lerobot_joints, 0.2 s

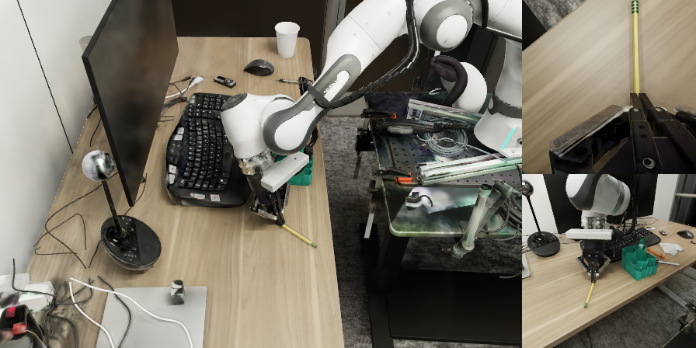R joints 14 63 9 -68 11 117 49, 614 315 14, -33 24 -91, 59 81 0, 6. Camera 598 1151 1016, 5 -71 -71, -100 -7 0
{"j1.pos": 14.2, "j2.pos": 63.4, "j3.pos": 9.4, "j4.pos": -68.4, "j5.pos": 11.4, "j6.pos": 117.2, "j7.pos": 49.2, "grip.pos": 7}

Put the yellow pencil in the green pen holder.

{"j1.pos": 16.6, "j2.pos": 52.8, "j3.pos": 6.7, "j4.pos": -79.6, "j5.pos": 9.1, "j6.pos": 122.2, "j7.pos": 54.2, "grip.pos": 0}
